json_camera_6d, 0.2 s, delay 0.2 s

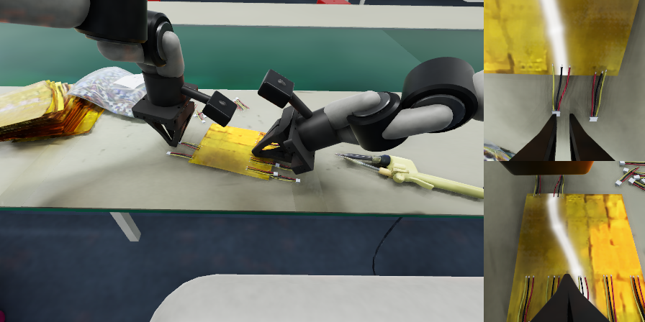R 30 -16 419, -76 27 58, 27 -69 67, 0. L -125 -40 440, -9 68 73, -26 69 -67, 11. Base. Camera 302, 1 -70 -72
{"right": {"position": [0.030, -0.016, 0.419], "rotation": [-0.587, -0.669, -0.456, 0.266, -0.692, 0.672], "gripper": 0.000}, "left": {"position": [-0.125, -0.040, 0.440], "rotation": [0.963, 0.247, -0.112, -0.256, 0.694, -0.672], "gripper": 0.011}, "base": [0.000, 0.000, 0.000]}

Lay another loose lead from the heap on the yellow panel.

{"right": {"position": [0.030, -0.017, 0.419], "rotation": [-0.587, -0.669, -0.457, 0.266, -0.692, 0.672], "gripper": 0.000}, "left": {"position": [-0.123, -0.044, 0.444], "rotation": [0.965, 0.238, -0.111, -0.248, 0.692, -0.678], "gripper": 0.011}, "base": [0.000, 0.000, 0.000]}
